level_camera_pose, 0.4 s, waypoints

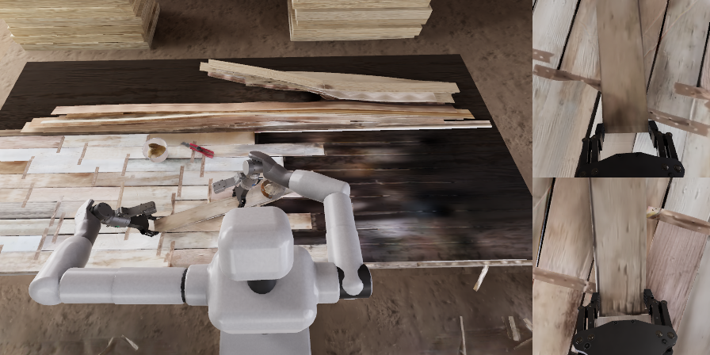R -136 1207 570, -35 93 -12, -33 0 94, 62. L -472 1195 453, 47 87 17, 33 0 -94, 61. Camera 1224, 0 87 50, 100 0 0
R466802392465593488467500594062 L382799363547587517533500406061

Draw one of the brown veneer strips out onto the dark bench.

R468803393466593488466500594061 L380799362547587516533500406035
